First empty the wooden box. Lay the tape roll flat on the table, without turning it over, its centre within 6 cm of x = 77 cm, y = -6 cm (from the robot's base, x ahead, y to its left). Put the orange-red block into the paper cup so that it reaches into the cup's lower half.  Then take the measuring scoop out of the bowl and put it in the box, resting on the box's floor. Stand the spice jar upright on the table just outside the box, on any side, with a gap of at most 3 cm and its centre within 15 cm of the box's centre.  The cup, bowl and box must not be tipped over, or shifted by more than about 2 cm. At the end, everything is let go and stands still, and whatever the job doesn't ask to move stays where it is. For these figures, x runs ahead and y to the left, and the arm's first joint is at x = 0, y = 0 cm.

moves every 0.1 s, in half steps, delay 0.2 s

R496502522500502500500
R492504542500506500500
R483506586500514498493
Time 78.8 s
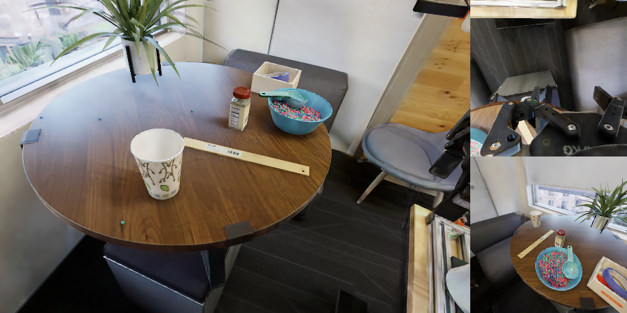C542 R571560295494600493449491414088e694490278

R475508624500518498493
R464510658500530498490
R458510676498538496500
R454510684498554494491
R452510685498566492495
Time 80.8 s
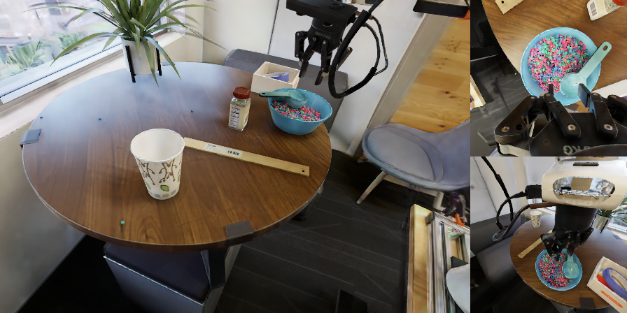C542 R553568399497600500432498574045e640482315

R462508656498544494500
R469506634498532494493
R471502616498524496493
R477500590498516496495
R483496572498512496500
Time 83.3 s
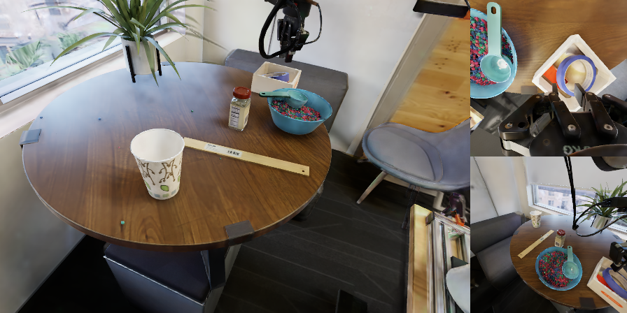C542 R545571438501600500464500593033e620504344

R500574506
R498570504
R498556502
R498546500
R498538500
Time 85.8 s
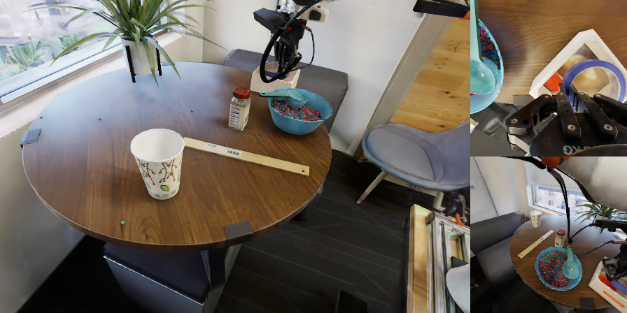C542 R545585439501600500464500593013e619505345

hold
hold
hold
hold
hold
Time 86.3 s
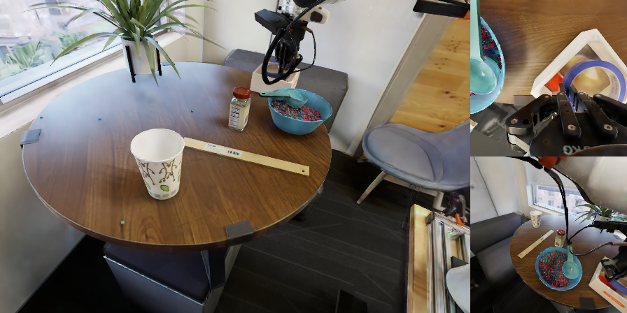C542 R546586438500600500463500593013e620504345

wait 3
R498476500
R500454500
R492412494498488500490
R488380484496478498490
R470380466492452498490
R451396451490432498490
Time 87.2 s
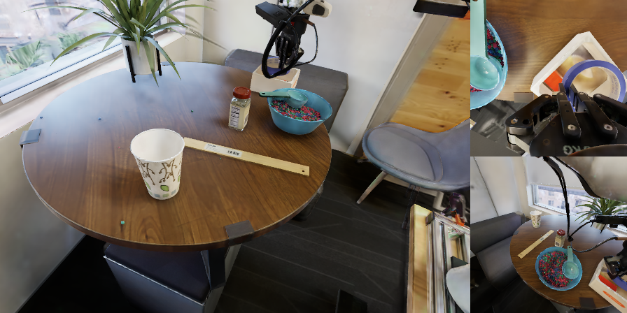C542 R545579438499600501461498592013e620503344

R433446439488416498490
R423488437488408498490
R413530437488404498490
R411556439488404498490
R411574441490404500490
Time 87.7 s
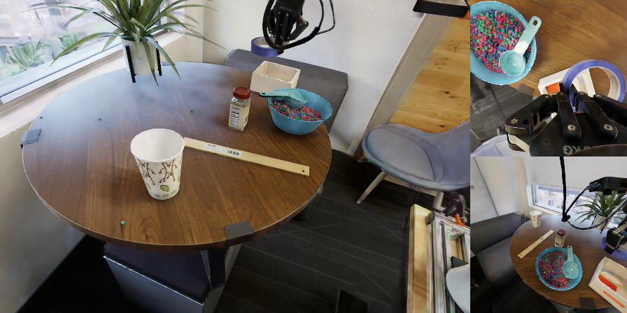C542 R535563427498600496423501564013e618504342

R413584441490404500490
R421592449494420500490
R426596455496434500490
R440596471500454500490
R450594483502466500490
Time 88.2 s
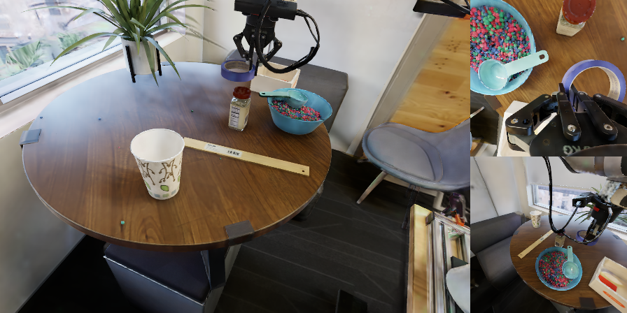C542 R518576412499599488401501511013e611511344

R468582498502476500490
R484572506504482498490
R496556514504490498490
R502546516504496498490
R504536514504498496490
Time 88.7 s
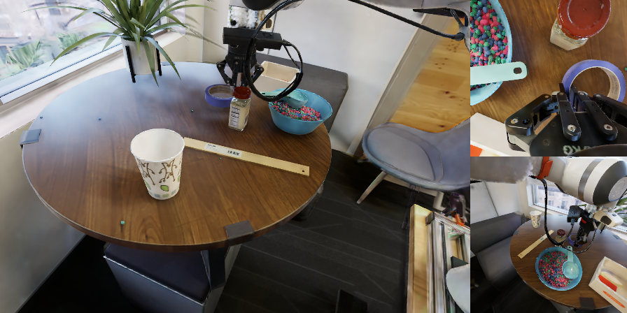C542 R509591407500599485400498490012e606516345

R506528514504500496490
R508522514506500496490
R506516514506500496490
R508514514506500496490
R508512514504500496490
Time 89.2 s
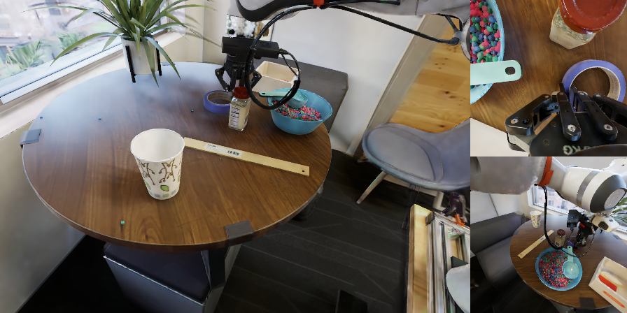C542 R509595407500599485401498489012e605518345

R508510514504500496490
R506510510
R504508506
R500506504
hold
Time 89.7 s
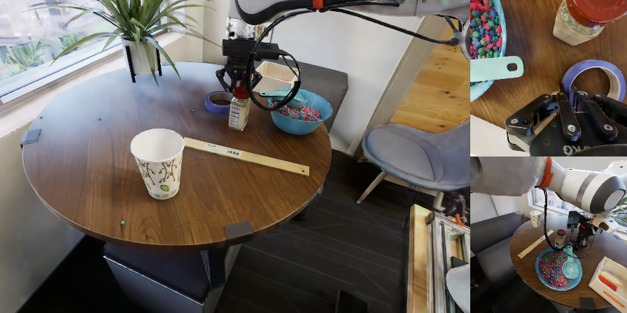C542 R510596408501599487401500488012e605518345

hold
hold
hold
hold
R498500500500502500517
R498500500500502500517
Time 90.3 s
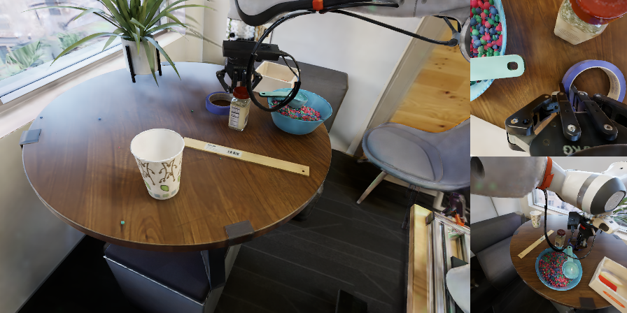C542 R510597408501599487401500488013e605518346

R498500502500502500517
R498500500500500500508
R500476502
R500452502502502500500
R524420520502510496500
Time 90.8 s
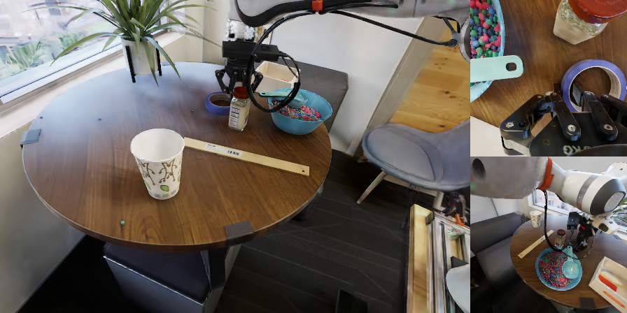C542 R510597408501599487401500489030e605518346

R550398535502518492500
R585392559504532486505
R613394579506542484505
R627414591508552482500
R633434593510556480500
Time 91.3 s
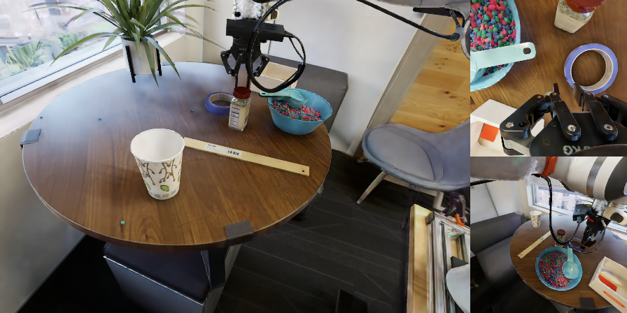C542 R515585416501600490400501500032e607518347

R625458585508548482500
R615474575506540486500
R597486559502526488506
R587492549500518490506
R570494533498510492505
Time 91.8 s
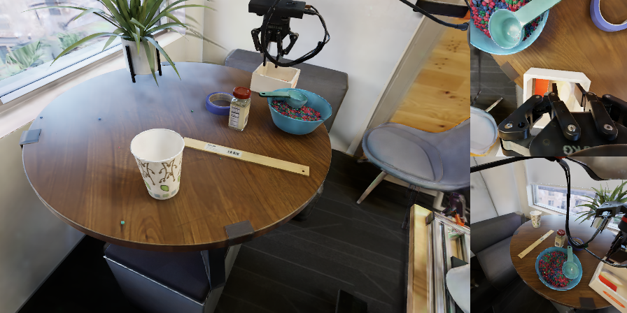C542 R536576436507600496405507531034e612516350

R554496523498506494500
R534494506498502496500
R520494496
R512494490
R510494488
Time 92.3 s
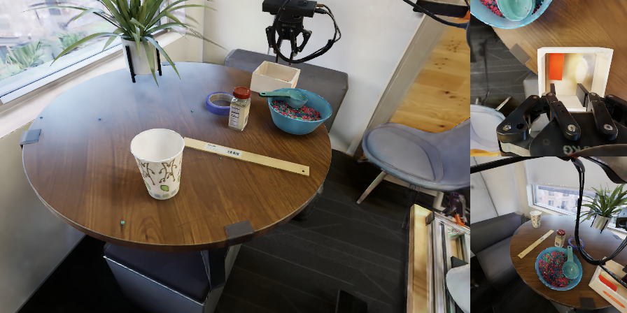C542 R546576444508600497408509538040e615516352

R510494488
R510494488
R510494488
R510494488
R508494488
R506496490
R504498492
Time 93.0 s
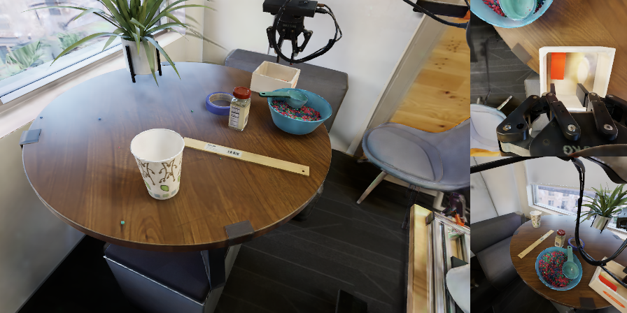C542 R547575444509600497408510538040e615516352

R502500494
hold
hold
hold
R496502500
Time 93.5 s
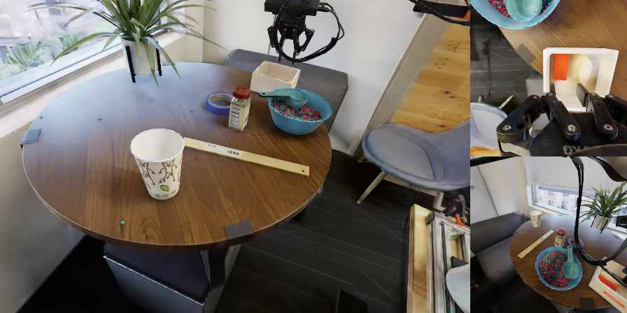C542 R548575443510599497408511537040e615515352

R496500502
R496500502
R496500502
hold
hold
R500516494498502502487
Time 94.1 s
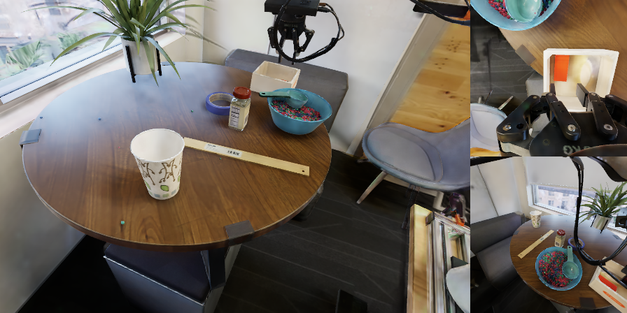C542 R548575443510599496408511537040e615515352

R500532484498504504487
R502550474494506510475
R504560466492510514484
R508556464492510514473
R510550464494510512481
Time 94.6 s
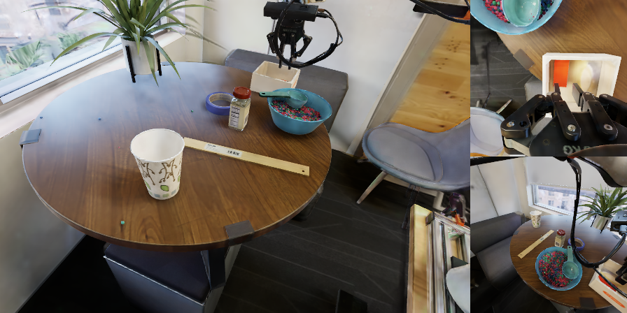C542 R547579440508599493408510537023e616513351

R508538470498508508491
R502528474500506506500
R496520482
R494518488
R492518492
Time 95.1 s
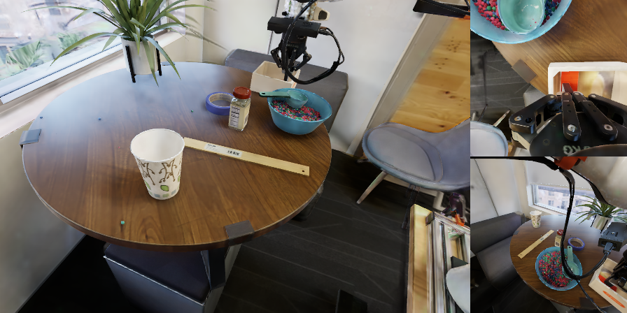C542 R549588437503599489409507540000e620508349

R492518496
R490512498
R490512498
R488512498
R484512500
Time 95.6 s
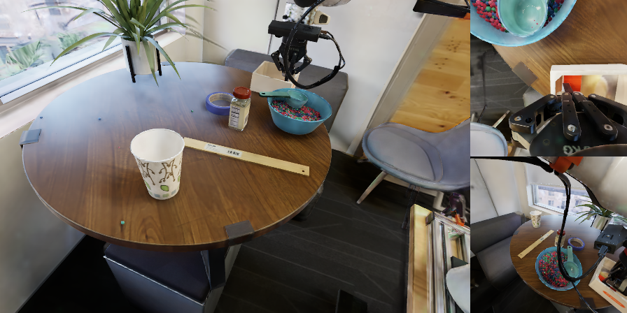C542 R550590435502599490409506540000e621506348

R480512502
R478512504
R474512504
R472512506
R468512508
R466512510
R468514512
R470514512
R474514512
R474514512
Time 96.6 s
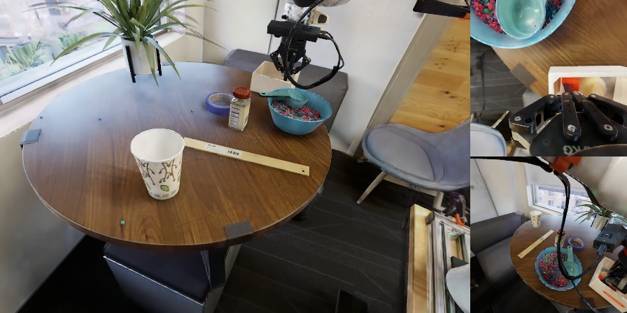C542 R549590435502599490408506540000e620506348

R474512512
R474512512
R478514510
R484512508
R492512506
R498512504
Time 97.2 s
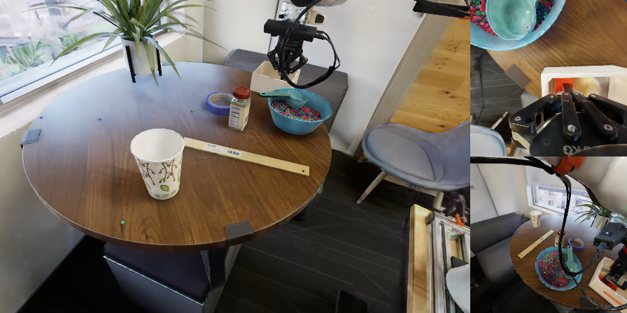C542 R546590436501600490409505541000e620508348

R502512502
R504512500
R506512498
R506512498
R506512498
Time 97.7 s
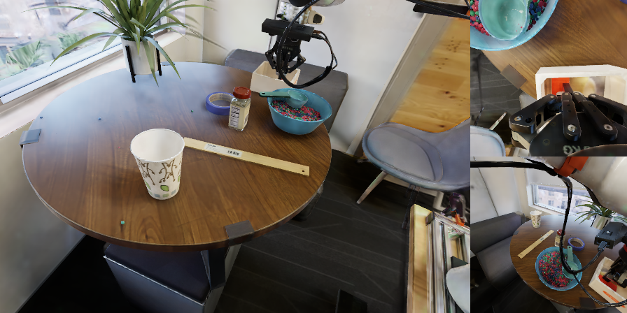C542 R545590437500600491409504542000e619509349

R506512498
R506512498
R508512498
R506496498
R504480500
R504464504
R502448506
R508436514500500498516
R514428522500500498516
R520428530500500498528
R526432536500500498519
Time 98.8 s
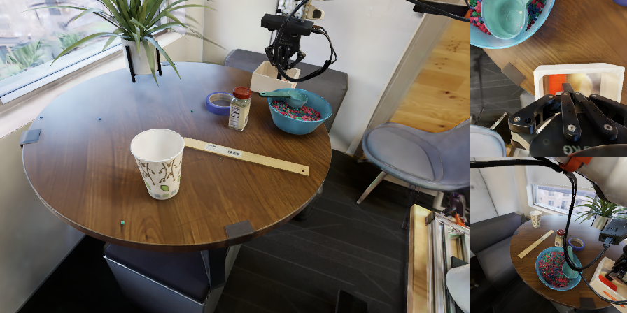C542 R544586438500599490409505542007e618511351

R528440538500498498521
R526446536500498498512
R520458526502496498509
R514468518502494498500
R512474510502494498500
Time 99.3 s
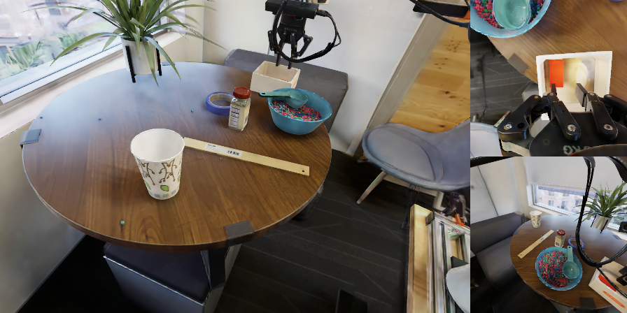C542 R546578442500599489410505544037e617516354

R514476504502494498500
R514474502502494498500
R516474500502494498500
R516476500502494496500
R514482498
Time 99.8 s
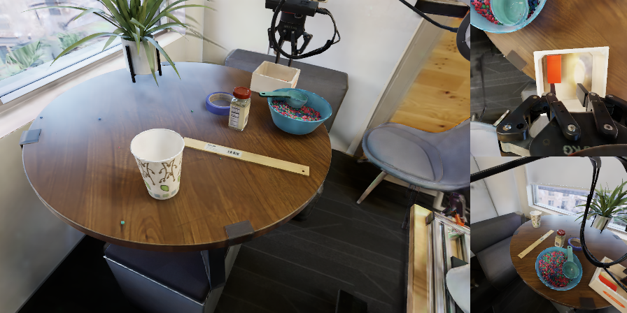C542 R546577445500599489410505543040e616519356

R510490498
R506494496
R504498496
R502500496
R502500498
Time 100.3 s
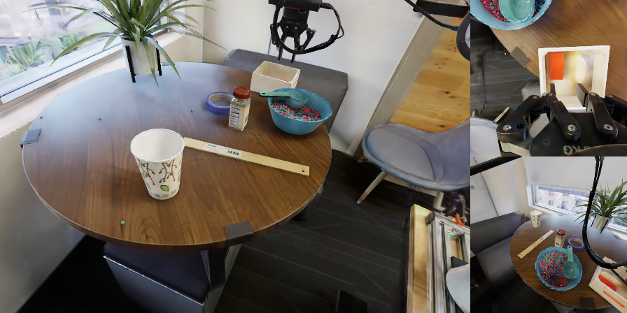C542 R548574445501599490409505541040e616519356

R502502498
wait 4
R500518492500498494500
R500536486504496488500
R498550482506492480500
R494558482508492476500
